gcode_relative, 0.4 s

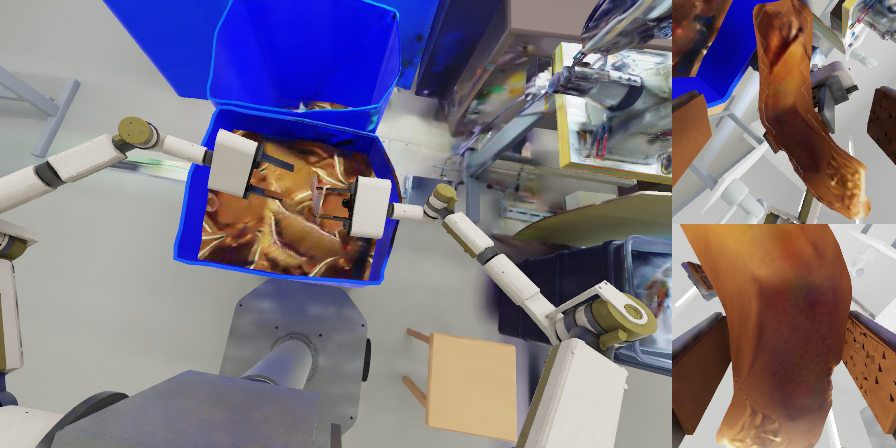R 482 -58 180, -12 97 22, -89 -1 -45, 58. L 521 43 177, -2 -93 -38, 58 -32 75, 84. Camera 260 -132 816, 26 4 -96, 16 -99 0

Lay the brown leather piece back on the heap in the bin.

T1 G91 G1 X-6.3 Y4.3 Z7.1 A3.1 B2.7 C-1.0 S52.3
T2 G91 G1 X-1.3 Y-4.9 Z-5.2 A-2.1 B1.2 C1.2 S84.0
